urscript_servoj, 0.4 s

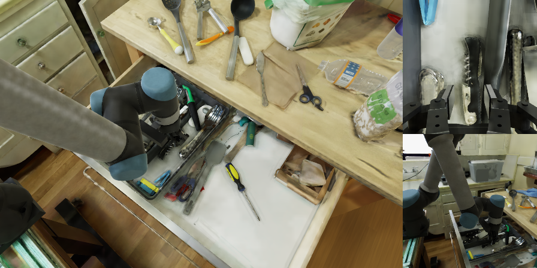R joints -214 -60 129 -158 -90 141, 450 -146 -136, 0 0 -100, -9 100 0, 34. Camera 232 -451 612, 35 29 -89, 64 -76 1
servoj([-3.7411, -1.0512, 2.2453, -2.7587, -1.5725, 2.4533])
rq_move(152)

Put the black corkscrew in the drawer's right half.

servoj([-3.7388, -1.0096, 2.2444, -2.8055, -1.5748, 2.4590])
rq_move(153)
